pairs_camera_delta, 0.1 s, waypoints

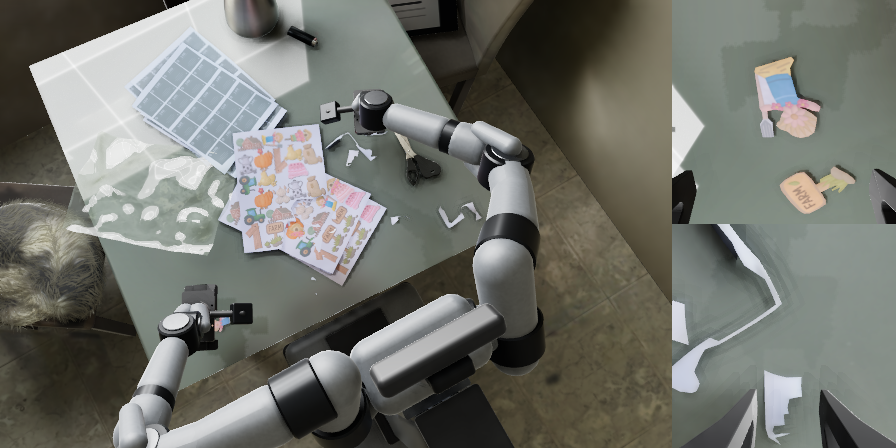R 74 -232 1460, 0 22 97, -6 -97 22, 31. L -277 205 1324, 0 23 97, 5 97 -23, 86. Camera 1391, 0 -24 -97

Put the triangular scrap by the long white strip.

R: position x=+4 y=-4 z=-22 rotation rx=-0.2 ry=+0.3 rz=+0.2 grip=-4 | L: position x=-1 y=-1 z=+0 rotation rx=-0.2 ry=-0.4 rz=-0.6 grip=+1
